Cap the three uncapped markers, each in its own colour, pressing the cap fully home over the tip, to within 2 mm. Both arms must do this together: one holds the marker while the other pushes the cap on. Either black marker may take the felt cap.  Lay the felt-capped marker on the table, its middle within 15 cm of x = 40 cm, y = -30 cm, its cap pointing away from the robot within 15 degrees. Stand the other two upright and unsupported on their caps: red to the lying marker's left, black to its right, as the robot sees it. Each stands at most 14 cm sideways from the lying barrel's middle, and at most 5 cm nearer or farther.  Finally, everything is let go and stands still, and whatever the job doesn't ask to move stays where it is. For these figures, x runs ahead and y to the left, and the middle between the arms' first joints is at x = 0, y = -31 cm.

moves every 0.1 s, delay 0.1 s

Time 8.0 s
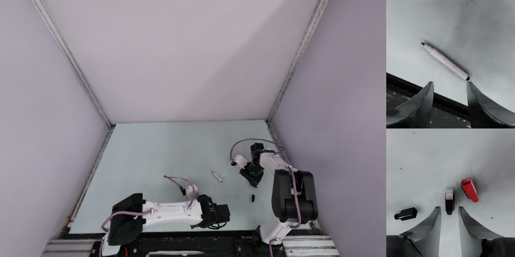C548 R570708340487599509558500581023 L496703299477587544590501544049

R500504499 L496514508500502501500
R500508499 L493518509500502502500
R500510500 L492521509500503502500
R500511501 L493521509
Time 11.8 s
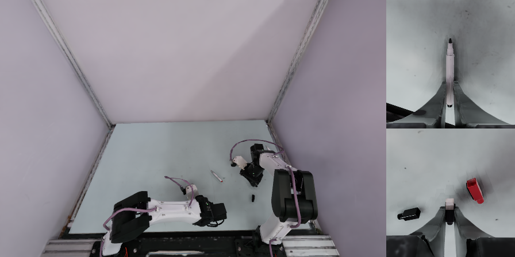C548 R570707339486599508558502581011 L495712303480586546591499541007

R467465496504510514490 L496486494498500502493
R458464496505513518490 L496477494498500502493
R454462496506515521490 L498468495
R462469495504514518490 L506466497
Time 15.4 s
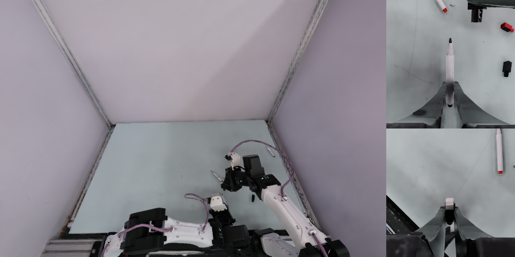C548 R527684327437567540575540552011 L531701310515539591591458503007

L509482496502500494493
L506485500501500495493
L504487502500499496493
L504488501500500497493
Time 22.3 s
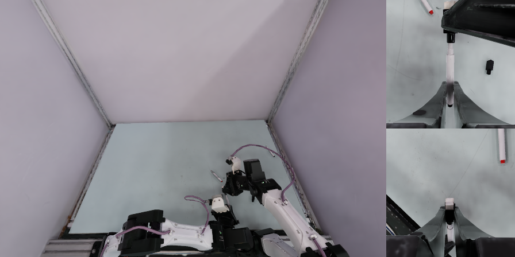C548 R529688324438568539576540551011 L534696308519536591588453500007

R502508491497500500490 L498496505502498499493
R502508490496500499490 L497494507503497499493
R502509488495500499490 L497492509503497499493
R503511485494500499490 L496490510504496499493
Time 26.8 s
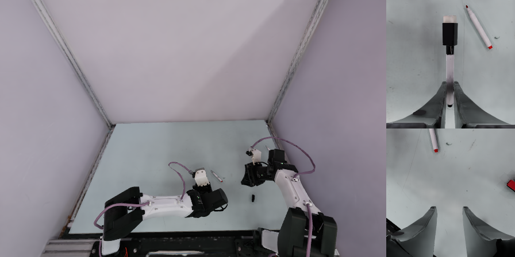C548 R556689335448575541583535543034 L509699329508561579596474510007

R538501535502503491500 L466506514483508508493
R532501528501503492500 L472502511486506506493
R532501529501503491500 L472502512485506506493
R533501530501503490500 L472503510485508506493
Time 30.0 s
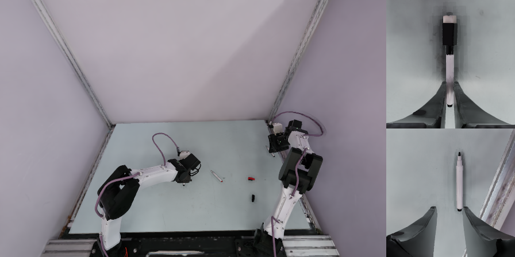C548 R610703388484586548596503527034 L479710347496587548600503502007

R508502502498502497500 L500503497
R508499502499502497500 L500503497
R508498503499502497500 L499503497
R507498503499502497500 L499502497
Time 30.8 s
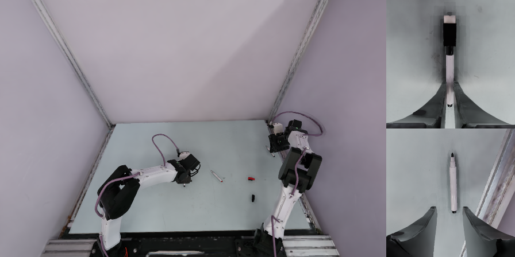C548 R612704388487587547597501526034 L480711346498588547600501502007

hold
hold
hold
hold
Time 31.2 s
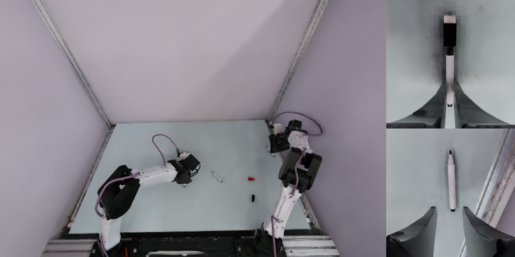C548 R612704388488588546597500525034 L480711346498588547600501502007

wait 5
R499501503 L499499501500500500519
R499502504500499501500 L499499501500500500519
R498506509500498501500 L500499501500500500517
R498512512500497501500 L504499502
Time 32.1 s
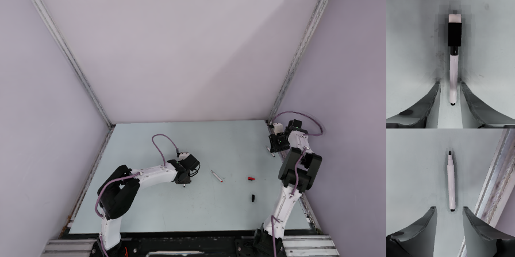C548 R613703389488588547597500525034 L479711346496589546600503503024

R496518513499496501500 L505498501
R496520511499496501500 L505497501
R494519509499496501500 L505490500
R493516507500496501500 L505484498
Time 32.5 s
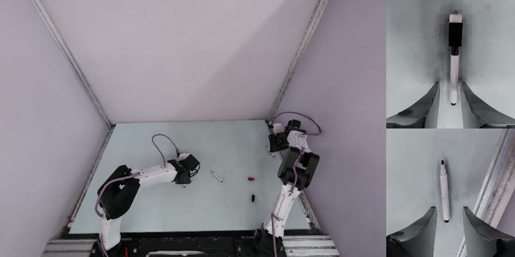C548 R614708391488588546597501525034 L478711346496589546600503503024

R493512506501496500500 L505474495
R494510507502496500500 L505465494
R494508507502496499500 L504461495503500497500
R494508506502496500500 L506457496506501495500
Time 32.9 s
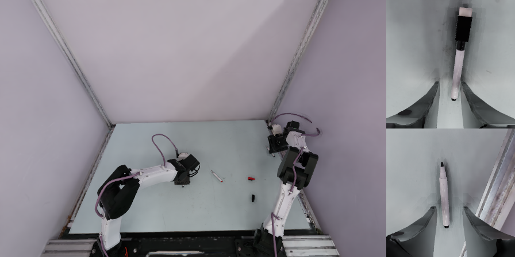C548 R614710392487588545597501525034 L476710344492590543600507503025

R493509505501496500500 L500457493511501494500
R493509504501496500500 L493459491515501494500
R493509504501496500500 L481462485520500496509
R493508504501496500500 L475463485524500496509
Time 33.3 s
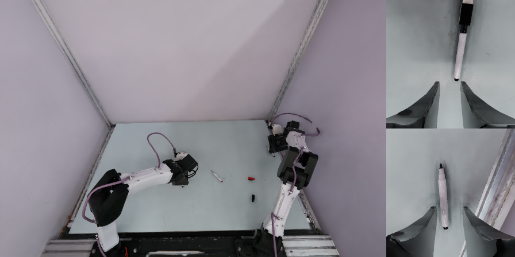C548 R614710392487588546597501525034 L474703340495588547600505502026

R493508503501496500500 L480465491523500496507
R494508500500497501500 L481463493525499495500
R496506499 L480461495527499495500
R499503499 L480467494525499496500
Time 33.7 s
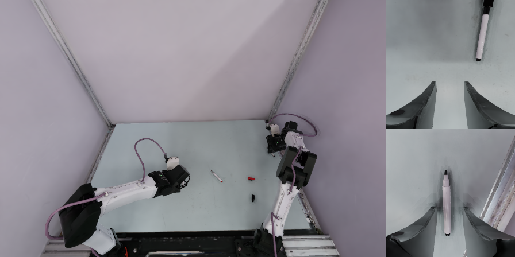C548 R613711393486588546596500528034 L466697332495580560600505501033

R499503498 L480466494524499496500
R499503498 L483466497523498496500
R499503498499500501467 L486473498519498497500
R499503498499500501467 L490477500516498497500
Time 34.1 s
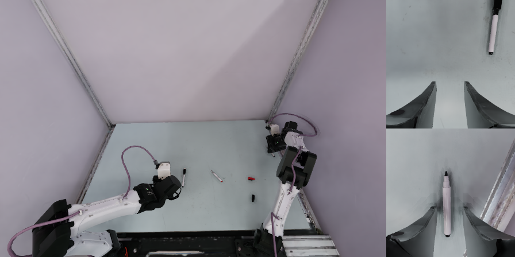C548 R613711394486587547596500529029 L459691327497568573600504501033

R499503497498501501477 L496482505512498497500
R499503496498501501494 L499487506509498498500
R499502496498501501494 L501488506507499498500
R499501496498501501494 L502488505507499498500
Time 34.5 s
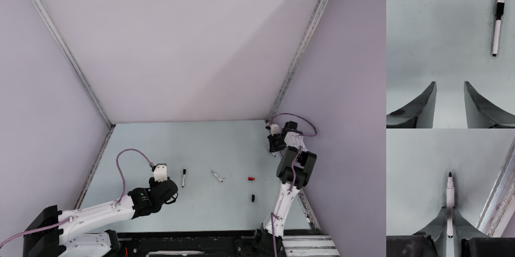C548 R613711394486587547596499529007 L457689327496564577600504502033

R499495496 L502489505506500497500
R499490496 L503489505506500497500
R499481496 L502490504505500497500
R499472496 L501492503504500499500
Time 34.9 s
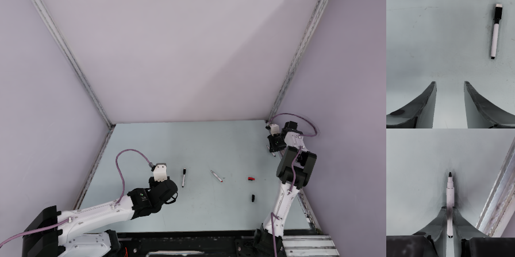C548 R612711394486587547596500529007 L457687327497561579600502503033

R496465496 L501496501
R494460499
R483465495503502498494
R472466491504503497494 L499502499
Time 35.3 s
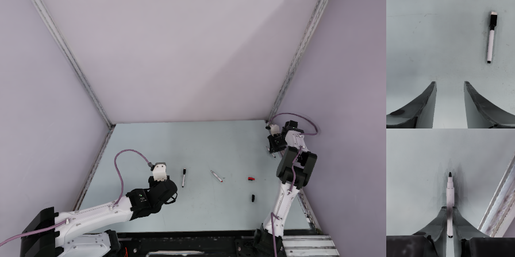C548 R611710390483589542596504529007 L458685328497559581600501503033

R463465487506504497494 L499502499
R463461491508506495494 L499502499
R468462496510507493494
R485465504511507493494
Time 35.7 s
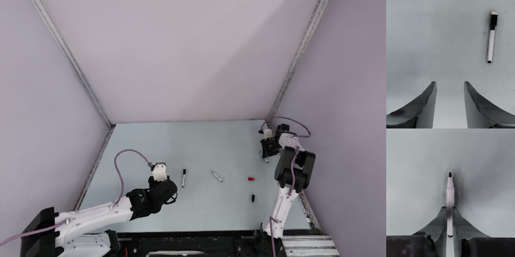C548 R594709381480591537595509529008 L458685328497559581600501503033

R486468504511508493494
R484470502511508493494
R475472495509509493494
R479469501510507493494
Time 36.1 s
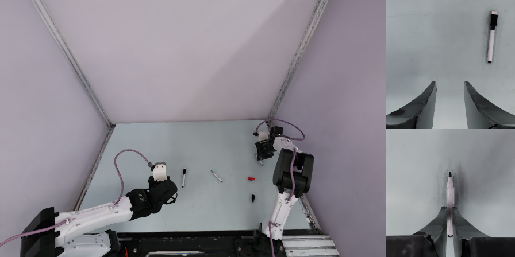C548 R586710375482591537596508526008 L458686328497559581600501503033

R479467504511507493494
R480469503511508494494
R474473495510509495494
R479473499510508495494
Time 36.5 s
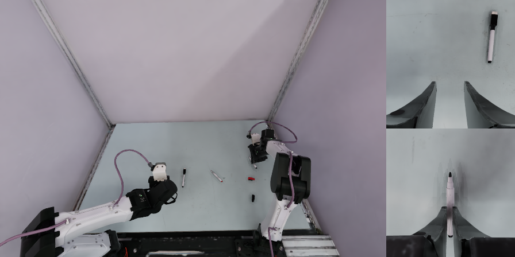C548 R577708371484591538597506525008 L458686328497559581600501503033

R478472501510508495494
R478473502511509495494
R473475497510510495494
R478476500510509496494
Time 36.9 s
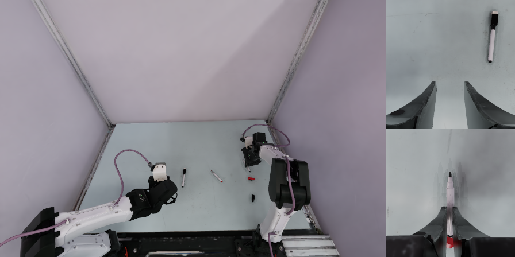C548 R565708364487591538597505522008 L457686328497559581600502503033

R478474502510509496494
R478475502511510496494
R472478496510510496494
R476478499510509497494
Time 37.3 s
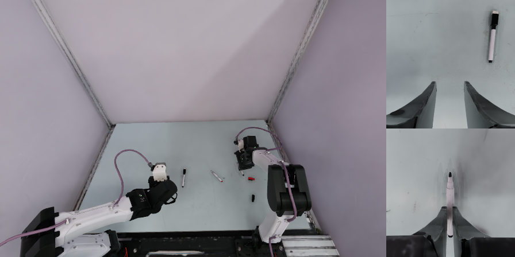C548 R555707359489592539598503520008 L457686328497559581600502503033

R475477501511509497494
R476477502511511497494
R471478497510511497494
R475478500510509498494
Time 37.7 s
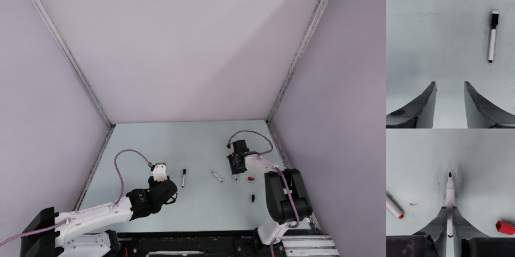C548 R547707354491592539598502518008 L457686328497559581600502503033

R475478500510510499494
R476480499510511499494
R470481495510512499494
R474480498510510499494
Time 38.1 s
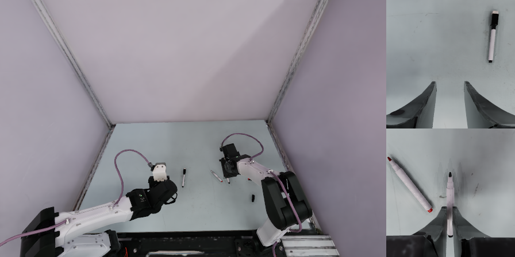C548 R536707349493591540599501516008 L457686328497559581600502503033

R474480499510511499494
R474480499510512499494
R469481495509512499494
R474481496509510500494
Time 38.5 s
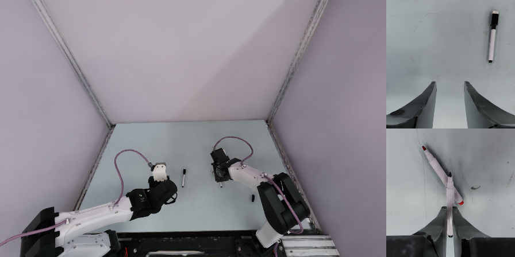C548 R526707344495591541599500514008 L457686328497559581600502503033

R474481497509511500494
R474481498509512500494
R471481497509511499494
R467483498508510500494
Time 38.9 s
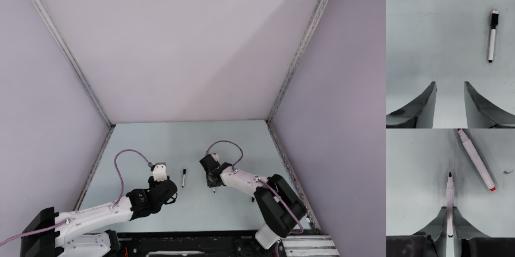C548 R515707337496591542599499511008 L457686328497559581600502502033

R470484503508511500494
R480484508509511501494
R488489511509510501494
R493492514509508501494
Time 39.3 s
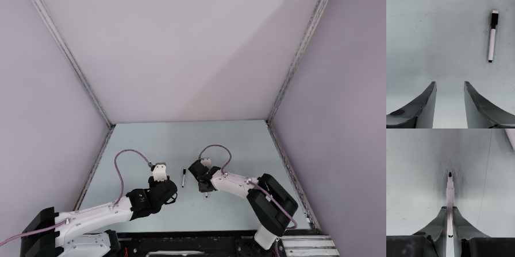C548 R508708333498591542600498508008 L457686328497559581600502502033

R495496515509507500494
R495496515509506500494
R495495515509505501494
R496494516509505501494
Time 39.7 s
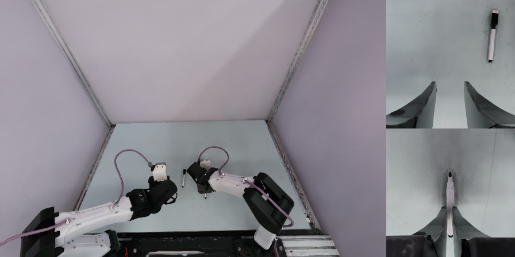C548 R507710332500591541600498505008 L457686328497559581600502502033

R498496515509505501494
R499498514509505501494
R500496514509504500494
R500497513508504500494
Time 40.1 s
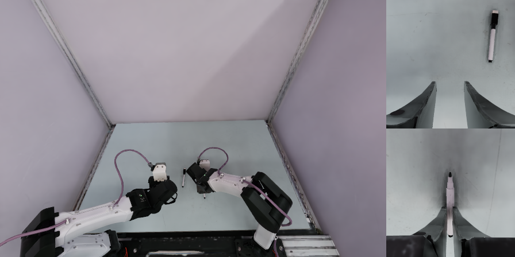C548 R506711333499590543600499505008 L457686328497559581600502502033

R501498511507504500494
R501498511506504499494
R501497510506504499494
R501497510506504499494
R501497510506504499494
R501497510506504499494
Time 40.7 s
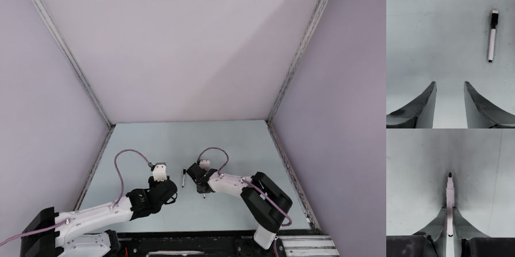C548 R506711334499590544600499504008 L457686328497559581600502502033

R501497510506504499494
R501498509505503500494
R501498506504502500494
R501498504
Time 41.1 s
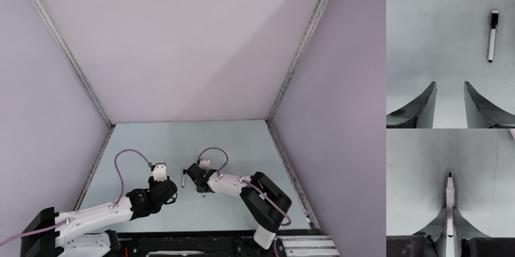C548 R506711336500588548600499502008 L457686328497559581600502502033

R502498502
R502498501
R502498500
R501498500
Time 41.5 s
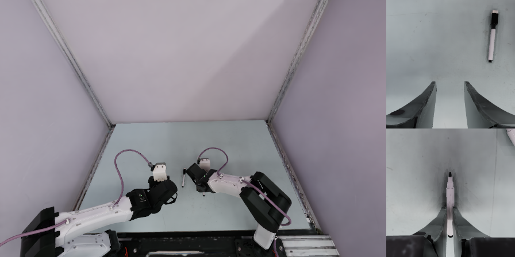C548 R506711336500587549600499501008 L457686328497559581600502502033

R501498500
R501499499
R501499499
R501499499
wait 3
R501499499499500500528
R501499499499500500528
R501499499499500499525
hold
hold
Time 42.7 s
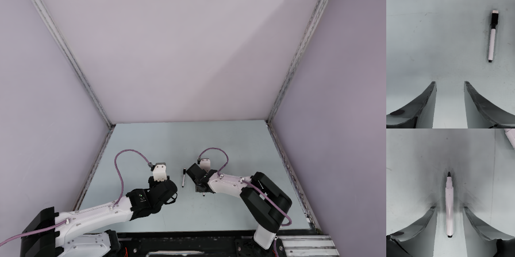C548 R506711336501587549600499501034 L457686328497559581600502502033

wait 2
R500498499
R500497499
R499489497
R498481497
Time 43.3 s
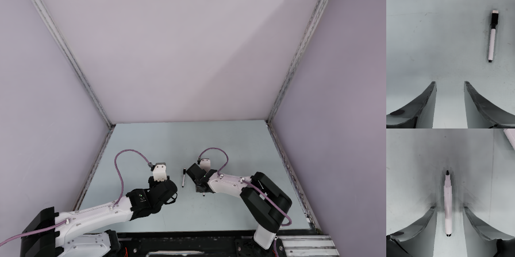C548 R507711336502588548600497501034 L457686328497559581600502502033

R499472496
R499462496502500503500
R507462497502502506500 L504501500
R516467497501504506500 L508502500
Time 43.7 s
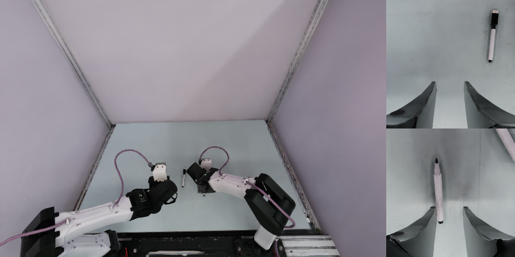C548 R510707333505589545600494501034 L457686328497559581600502502033

R528478496498505506500 L517504500
R538489494495506505500 L526503501
R541497491493506504500 L531499502502499496500
R541499488492504503500 L539494505504498495500
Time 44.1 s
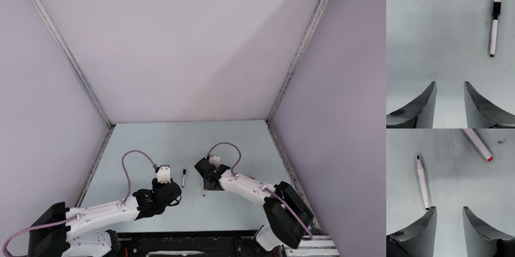C548 R519700332505590544600497494034 L460691327496562578600507501033

R539498488492503504500 L543493506505497494500
R541498489492503504500 L548495506505497495500
R530498491494501504500 L536494506505497495500
R529499491495500504500 L536494506505497495500
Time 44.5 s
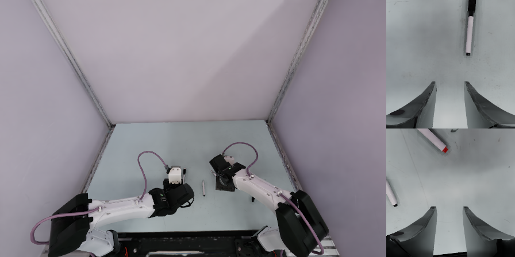C548 R533699330508593535599497485034 L472694327497563578600505499033

R530499490494500504500 L538494506505496496500
R538499489493501504500 L548495506506496496500
R530499493495501504500 L538495504505497497500
R529500491495499504500 L533497503505497498500
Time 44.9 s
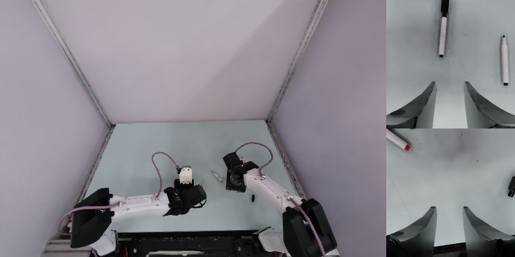C548 R546698327509596528597498478034 L486697328499562578600503499033

R530500490495499504500 L531496504505496498500
R538500489494501504500 L540496505505497498500
R529499493496500503500 L531496503504497498500
R524500493496498504500 L525495502504497499500
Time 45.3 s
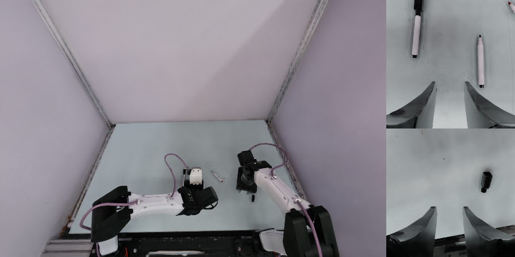C548 R556697325509597521596497473034 L495699328499562579600502500033

R520499495497497504500 L520493503504497499500
R522499496497499504500 L523493504505497499500
R517498500499499503500 L517493503505498500500
R512501502500497503500 L511497502504498500500
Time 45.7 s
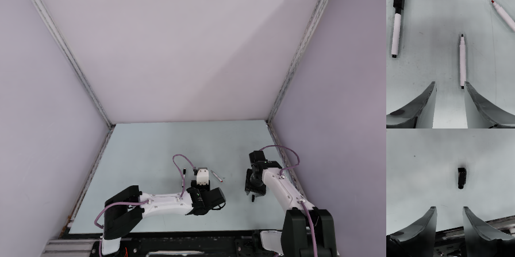C548 R564698321509598515595496470034 L502701328498562579600502501033

R508504505501497503500 L507499503504498500500
R508505507502498503500 L507499504504498499500
R505508507502498503500 L507496504505498499500
R502510508503498503500 L507492504505498498500
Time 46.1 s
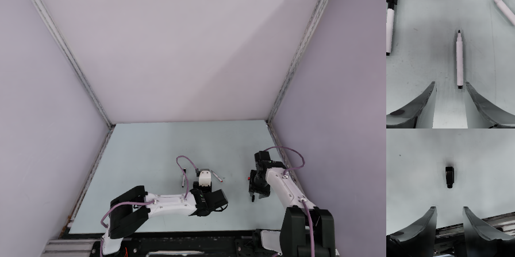C548 R568698320508599512595496470034 L503704328497562578600504501033

R499512509503497503500 L508489504505498497500
R499514509504498503500 L508488504505498497500
R499515509504498503500 L508488504505498497500
R499513509504499502500 L508488504505498497500
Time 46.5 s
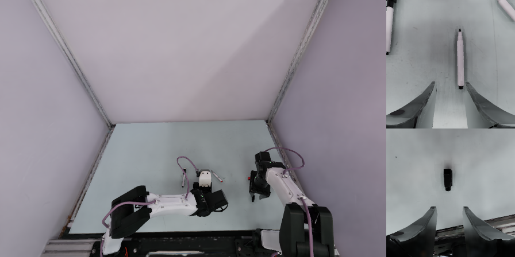C548 R568700320508599511596496471034 L503704328497562578600504501033

R499509509504499502500 L506490504505498498500
R499507510504499502500 L503494503503499499500
R499505509504499502500 L500498502
R498505508504499502500
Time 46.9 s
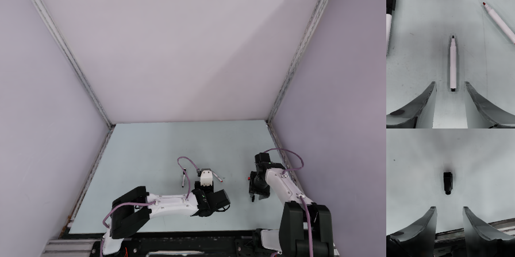C548 R568702320508599511596496471034 L505702329497559581600502502033

R498505508504499502500
R499504507503499502500
R499503506503499502500
R500501504
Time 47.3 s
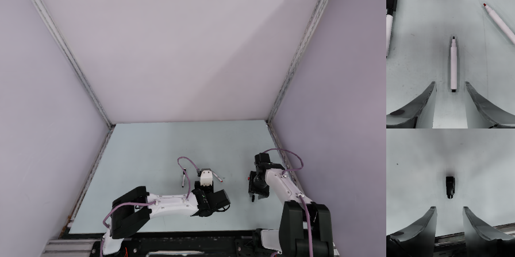C548 R568703322506599514596498471034 L505702329497559581600502502033

hold
hold
hold
hold
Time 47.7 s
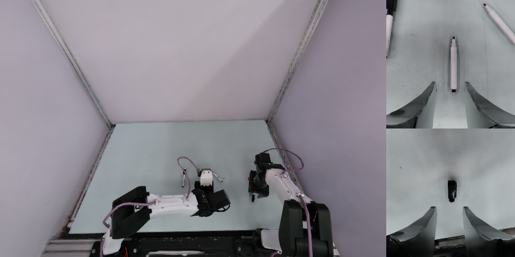C548 R568703322505599515596499472034 L505702329497559581600502502033

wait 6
R500501499 L500503501
R501504500 L501505503
R502509502 L502510509
R504514506 L504515513
R504518508500499499500 L505518517
R504521510 L505518518
